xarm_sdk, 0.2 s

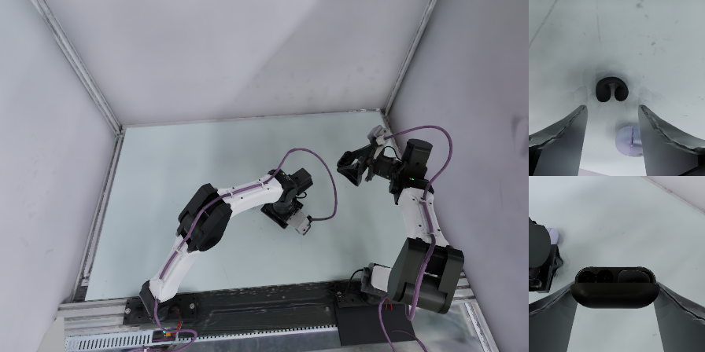R 333 -268 231, 65 73 -18, 75 -67 -1, 68. L 303 -48 21, 15 -2 -99, -72 68 -12, 47. Camera -186 2 956, 56 -3 -83, -7 -100 -2
right.set_servo_cartesian([333.1, -268.4, 230.7, -176.8, -79.4, 45.2])
right.set_gripper_position(679)
left.set_servo_cartesian([303.4, -47.8, 20.9, -173.0, 4.8, -132.6])
left.set_gripper_position(471)

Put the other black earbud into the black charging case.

right.set_servo_cartesian([333.1, -268.4, 230.8, -177.3, -79.4, 45.7])
right.set_gripper_position(268)
left.set_servo_cartesian([295.1, -63.8, 36.1, -176.0, 6.8, -142.1])
left.set_gripper_position(474)
